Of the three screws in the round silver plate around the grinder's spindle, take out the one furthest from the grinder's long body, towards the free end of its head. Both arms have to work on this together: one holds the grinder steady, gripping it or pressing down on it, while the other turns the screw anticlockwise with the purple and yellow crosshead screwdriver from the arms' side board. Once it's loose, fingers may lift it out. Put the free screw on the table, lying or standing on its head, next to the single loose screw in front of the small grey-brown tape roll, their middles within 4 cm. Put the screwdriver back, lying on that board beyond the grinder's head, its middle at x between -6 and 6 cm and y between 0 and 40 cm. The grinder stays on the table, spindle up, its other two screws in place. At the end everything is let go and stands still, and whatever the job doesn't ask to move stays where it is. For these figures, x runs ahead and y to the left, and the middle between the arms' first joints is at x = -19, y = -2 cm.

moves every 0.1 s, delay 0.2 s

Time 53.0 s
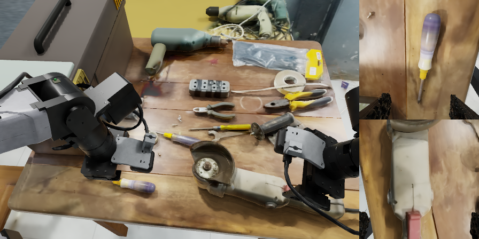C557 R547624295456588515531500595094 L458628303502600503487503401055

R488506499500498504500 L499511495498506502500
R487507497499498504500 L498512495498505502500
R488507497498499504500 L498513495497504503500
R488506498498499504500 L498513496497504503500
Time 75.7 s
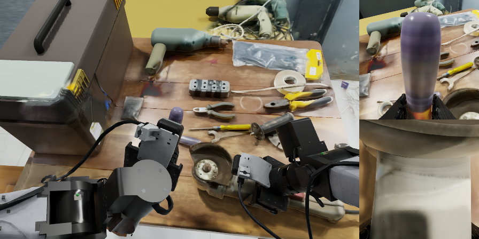C557 R532648296452587513528501596073 L488608310536541584588516455024

R502508496497501499500 L478495489490520511490
R503511493495501498500 L480496488490521510490
R502511493495500499500 L481496488491521510490
R504497493496500499500 L482496489491521509490
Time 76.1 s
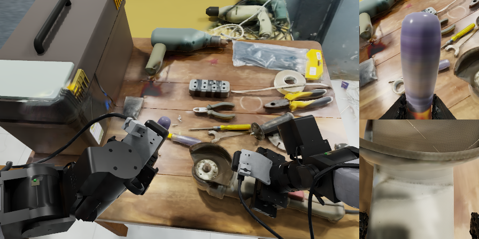C557 R531646297451586517529497596093 L478614308538560570575524439024

R506481493497500499500 L484494489492522508490
R503465495497499497500 L488492490493522507490
R501453497497498495500 L491488491494521505490
R501461494496498494500 L498481494497518501490
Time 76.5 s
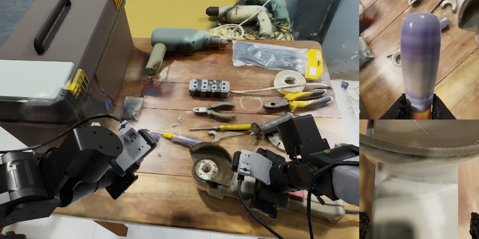C557 R531643297452586515529499596093 L468622305534578552559525424024

R499467489492497488460 L500480497498518500490
R495471486489496482460 L500483499498518501490
R496477488490497482460 L502482501500515499490
R495481492489498480468 L501487501499516501490
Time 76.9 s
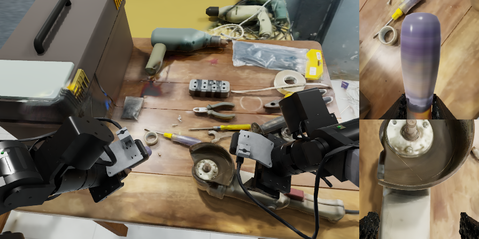C557 R527628300455588513525498597054 L462626302530587538545522413024

R495486491486499477478 L500489501498517502490
R496490492488499479493 L503486504499514500490
R493489495490499479500 L502490504498516501490
R493491494489500477500 L501494503497518503490
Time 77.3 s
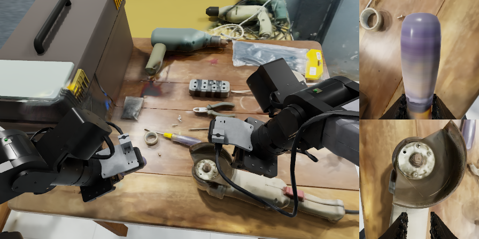C557 R519619303466594507519500598023 L457630300524594525532517407024

R486492498489498476500 L499498503496519505490
R485496499490498476500 L498501503496519505490
R492502496490499476500 L500500504496518504490
R496504495491499476500 L501500505497517504490
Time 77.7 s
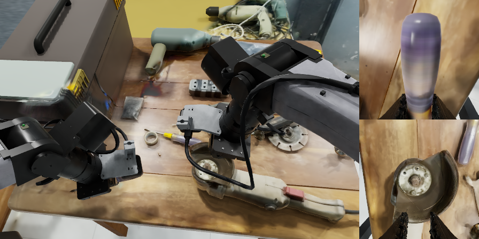C557 R509616306479598499516504599023 L453636298514598512516509402024

R499508495492499478500 L505499507498516503490
R500510495493499480500 L506498507498514502490
R503514494494499484500 L506497509500511500490
R505516494496499487500 L506496510502509498490
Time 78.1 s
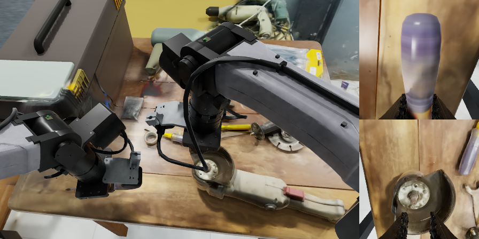C557 R502617308492599493515508599023 L450641297504600500501500400024

R506516494497500489500 L506495510503506497490
R507513495498499490500 L507493511504504496490
R507512496498499491500 L508495511505503496490
R508511497499499492500 L508496512505502495490
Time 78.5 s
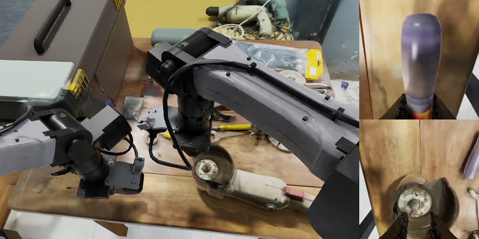C557 R500621308496599491516510598023 L450644296500600496494496400024

R508510497500499493500 L508498512506501494490
R508511497500499493500 L508500512506501494490
R508513496500499493500 L509501513506501494490
R509513496499499492500 L510500515507501493490
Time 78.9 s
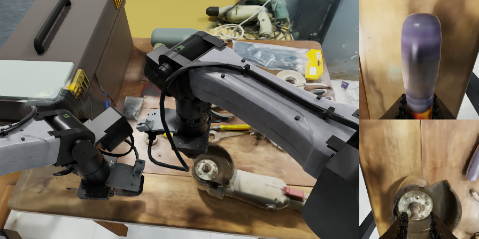C557 R500623308497599490516510598023 L449646295499600494493494400024

R509511496499498493500 L511497515507501493490
R509509496500498493500 L511494515507500493490
R509509496500498493500 L512492515507500493490
R509509495499498492500 L511492515507500493490
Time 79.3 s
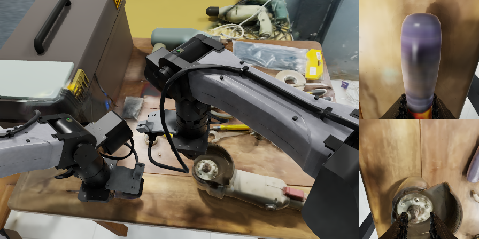C557 R499623308497599490516510598023 L449648295499600494492494400024

R509507495499498493500 L511491515507500493490
R509507496499499493500 L511491514507500493490
R508506496498499494500 L510492512506500494490
R507505496498500496500 L509492510505501495490
